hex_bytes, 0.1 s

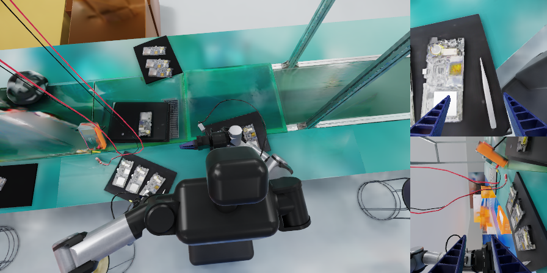R -132 1115 298, -100 0 -10, 0 100 0, 35. L -278 1223 38, 33 77 54, 84 2 -54, 75. Camera 1288, -1 95 30, 100 1 0

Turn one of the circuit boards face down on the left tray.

800800800800800800A6D8607AA8467CF72A8483A0
